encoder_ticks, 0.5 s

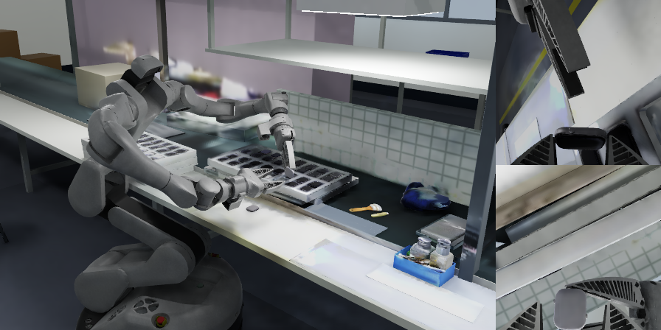R joints 59 -70 -151 -123 -81 -24 -24, 486 18 144, 39 91 -12, -79 40 47, 52. L joints 30 65 11 -116 5 -27 -57, 523 85 156, 40 -72 -56, -32 47 -83, 43. Camera 974 -1606 810, -32 88 -34, 94 34 0
2719,1254,335,651,1121,1777,1778,52,2392,2785,2175,726,2102,1744,1402,43

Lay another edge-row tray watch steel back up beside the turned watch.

2586,1306,376,697,1198,1625,1709,53,2416,2757,2173,762,2022,1802,1417,38
